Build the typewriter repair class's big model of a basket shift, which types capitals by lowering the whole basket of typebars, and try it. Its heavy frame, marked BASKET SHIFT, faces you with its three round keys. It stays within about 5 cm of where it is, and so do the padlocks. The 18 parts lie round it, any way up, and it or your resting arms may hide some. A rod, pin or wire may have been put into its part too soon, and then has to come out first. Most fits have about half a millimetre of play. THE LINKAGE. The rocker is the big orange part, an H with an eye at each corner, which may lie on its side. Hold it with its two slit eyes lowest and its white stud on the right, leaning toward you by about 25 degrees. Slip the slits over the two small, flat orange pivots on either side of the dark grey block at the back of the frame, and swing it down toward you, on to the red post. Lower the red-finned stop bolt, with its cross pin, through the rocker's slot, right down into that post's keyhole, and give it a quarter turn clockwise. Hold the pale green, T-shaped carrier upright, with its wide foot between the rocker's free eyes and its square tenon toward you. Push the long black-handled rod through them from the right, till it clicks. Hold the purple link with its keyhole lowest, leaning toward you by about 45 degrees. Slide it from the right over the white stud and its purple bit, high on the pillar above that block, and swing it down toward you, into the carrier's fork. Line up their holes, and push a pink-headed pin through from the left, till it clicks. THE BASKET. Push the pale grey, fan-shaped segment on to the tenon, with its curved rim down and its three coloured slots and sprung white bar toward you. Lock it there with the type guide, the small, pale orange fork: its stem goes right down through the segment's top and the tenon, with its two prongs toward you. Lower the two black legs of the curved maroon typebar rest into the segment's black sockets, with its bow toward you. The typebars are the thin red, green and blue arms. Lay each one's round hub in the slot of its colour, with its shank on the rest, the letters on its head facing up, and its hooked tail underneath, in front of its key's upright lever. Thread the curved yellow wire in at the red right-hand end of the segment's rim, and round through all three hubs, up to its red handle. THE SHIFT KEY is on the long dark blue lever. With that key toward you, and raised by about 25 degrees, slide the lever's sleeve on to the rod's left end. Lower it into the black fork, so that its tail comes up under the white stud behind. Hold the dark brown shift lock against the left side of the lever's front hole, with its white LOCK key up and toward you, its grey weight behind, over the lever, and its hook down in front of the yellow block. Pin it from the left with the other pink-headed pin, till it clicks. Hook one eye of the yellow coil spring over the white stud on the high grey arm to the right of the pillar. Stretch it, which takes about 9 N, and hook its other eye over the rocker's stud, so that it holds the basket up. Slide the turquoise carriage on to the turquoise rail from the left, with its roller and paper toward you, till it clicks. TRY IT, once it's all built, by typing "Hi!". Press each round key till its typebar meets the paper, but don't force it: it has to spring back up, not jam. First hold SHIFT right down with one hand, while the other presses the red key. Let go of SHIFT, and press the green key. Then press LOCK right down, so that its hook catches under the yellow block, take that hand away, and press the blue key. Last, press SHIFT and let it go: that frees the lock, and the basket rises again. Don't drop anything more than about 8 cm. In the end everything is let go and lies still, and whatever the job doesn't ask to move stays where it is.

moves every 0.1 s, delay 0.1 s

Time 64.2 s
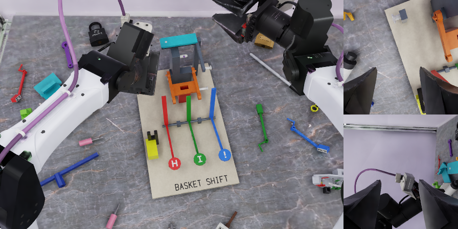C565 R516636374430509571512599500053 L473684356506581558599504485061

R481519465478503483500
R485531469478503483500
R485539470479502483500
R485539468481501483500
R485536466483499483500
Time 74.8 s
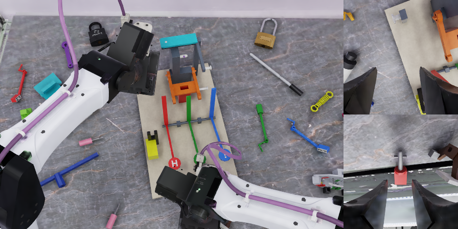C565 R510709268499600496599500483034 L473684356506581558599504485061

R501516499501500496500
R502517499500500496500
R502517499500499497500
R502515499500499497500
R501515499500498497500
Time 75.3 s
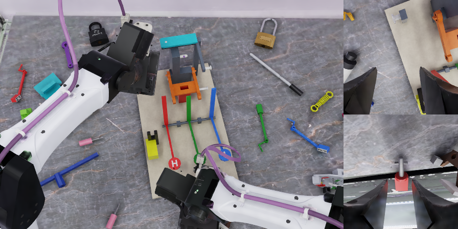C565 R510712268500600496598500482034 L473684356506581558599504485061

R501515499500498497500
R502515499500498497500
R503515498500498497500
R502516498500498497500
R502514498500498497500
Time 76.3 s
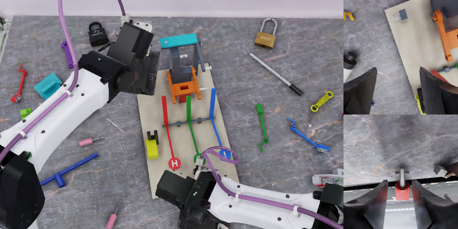C565 R509716269499600496598500482034 L473684356506581558599504485061

R503507498500498497500
R502504499
hold
hold
hold
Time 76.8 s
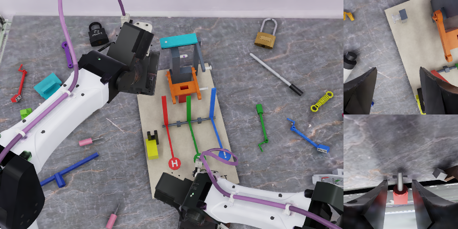C565 R510718268502600495598497483034 L473684356506581558599504485061

R500500501501500500466
R500500500500500500466
R500500500500500500480
R500500500500500500494
R500500500500500500494
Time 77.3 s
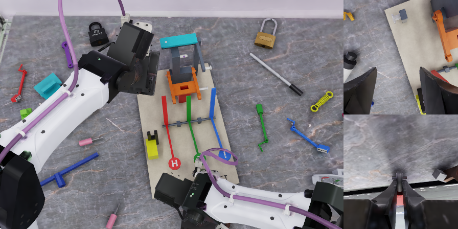C565 R510718268502600496598497483007 L473684356506581558599504485061

R500500500500500500494
R500490500
R500481500
R500473500
R498465500
R496468501
R498476501
R501485500
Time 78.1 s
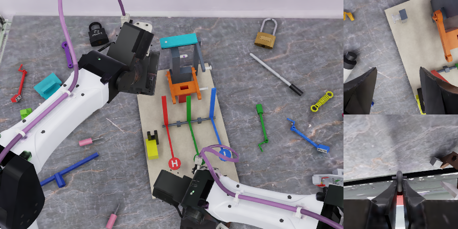C565 R510712268502600496599497483007 L473684356506581558599504485061

R501489499
R499489500
R498489501
R497490501
R497492501
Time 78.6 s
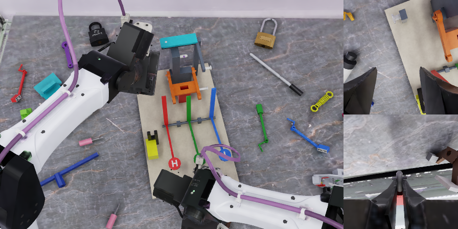C565 R510710268503600496598496483007 L473684356506581558599504485061

R498496501
hold
hold
hold
R502495504497504504494 L498487492504505501486
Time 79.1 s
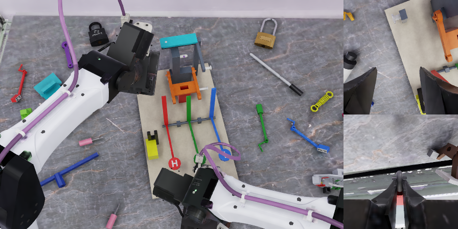C565 R510709268502600496599497483007 L473684356506581558599504485061

R504489509493508508494 L496474484509510501486
R505487510492510510494 L495469482511511501490
R505484512491511512494 L500456479515515500492
R504484508489510512494 L507451481517517499492
R503488503488508510494 L508463481514516500494
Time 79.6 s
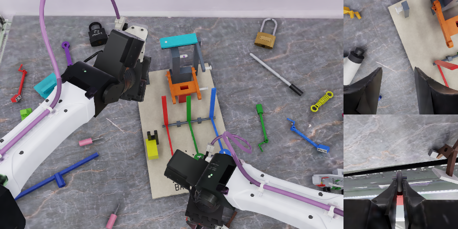C565 R510703274490599493595507471007 L471674349511575565597507476041

R501484507487510512494 L509463476515517501500
R498478510486511515494 L511461472517518501500
R495469516486512519494 L513457463519520500500
R491462520487512521494 L516449460521521499500
R487457523487512523494 L517447460522521498500
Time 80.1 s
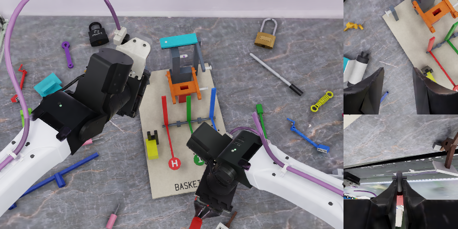C565 R511696281474595484587516453007 L473660336526562574590513458040

R486455524487511524494 L519450460522520498500
R486453525487511524494 L521457458521519499500
R486452526487511525494 L522460457521518499500
R485450528486510526494 L524460456521517498500
R484449529486510526494 L524460457522515497500
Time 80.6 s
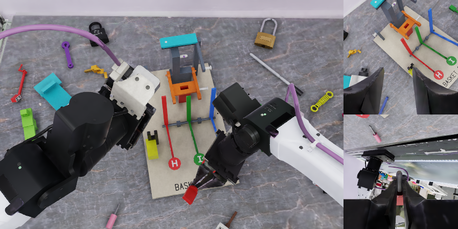C565 R508679293448583483572532438007 L482642316549541577577521440040

R485453528486509524494 L525464463520512496500
R486455525487508523494 L526469469518509496500
R487459522488507521494 L525475477516506496500
R487459522488506521494 L516484488511502497500
R488458523489506521494 L507491498508500498500
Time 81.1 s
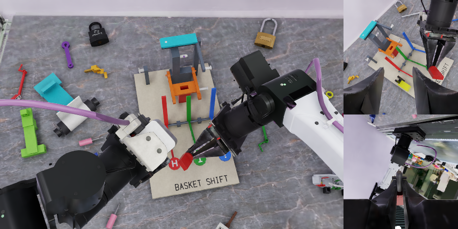C565 R504663304429568483556541428007 L492631301564524573567530432040

R489459523490506521494 L501493504505498499500
R491469518491504517494 L500495504504498499500
R491473516492503516494 L501496503503499499500
R491476515493502514494 L501497503
R491477515494503514494 L501498503
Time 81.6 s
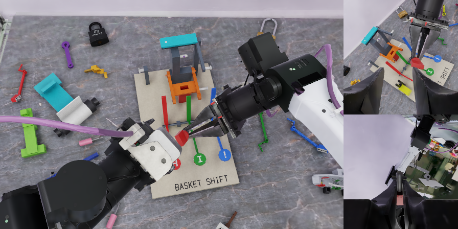C565 R501653309419557483546543422007 L493629301563520575568532434040

R492478516496502513494
R493481515497502513494
R494482514497501512494
R494484514497501511494
R495485513498501511494 L500502500
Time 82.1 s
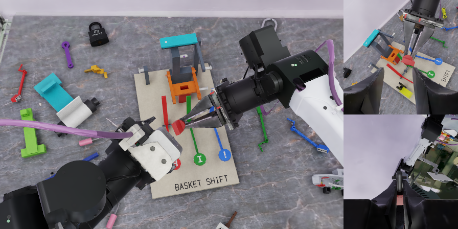C565 R499648311415551484541544420007 L493629301564519575568532434040

R495485513498501511494
R495487512498501510494
R497489511498500509494
R498490509499499508494
R498492509499499508494
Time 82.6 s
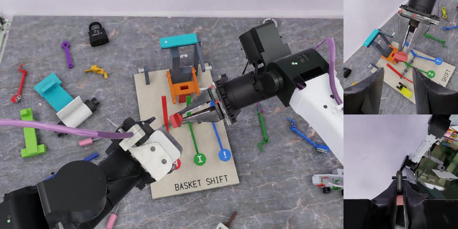C565 R498645313413548486538544419007 L493629301564519575568532434040

R498494508499499507494
R499496507499499507494
R499496507499499507494
R499496506499499506494
R499497504499499505494
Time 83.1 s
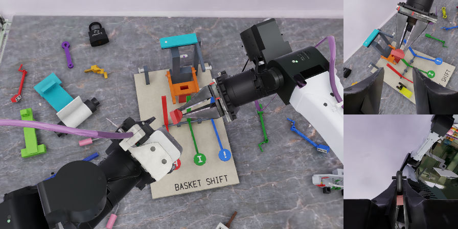C565 R498644315411544486536546419007 L493629301564519575568532434040

R499498501499499503494
hold
hold
hold
hold
